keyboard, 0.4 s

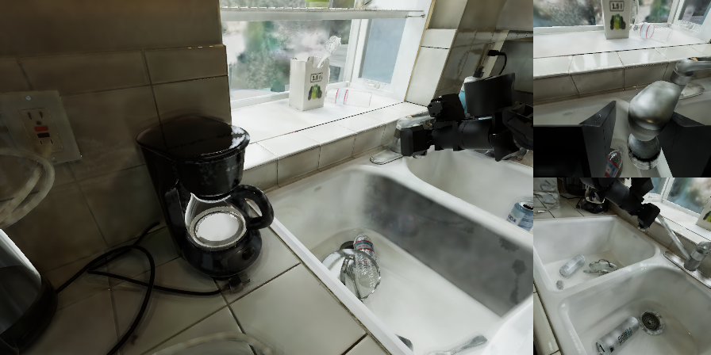R 358 261 593, -30 40 86, 94 -2 34, 35. Camera 411, 0 54 84, 100 0 0

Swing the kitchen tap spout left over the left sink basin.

> a9 w4 x1
